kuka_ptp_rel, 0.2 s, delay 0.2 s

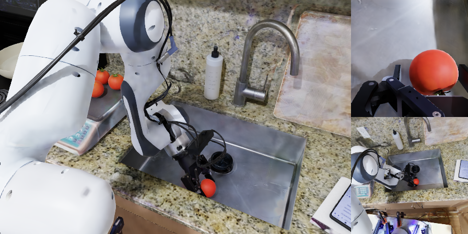R joints 18 48 -12 -120 -56 138 -37, 468 -89 24, -7 -70 -71, -98 -9 19, 79. Camera -92 -307 825, 66 41 -63, 53 -85 0

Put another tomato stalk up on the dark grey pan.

PTP_REL {A1 0.06, A2 0.17, A3 0.05, A4 0.21, A5 0.09, A6 -0.33, A7 -0.10}
GRIP(35.2)
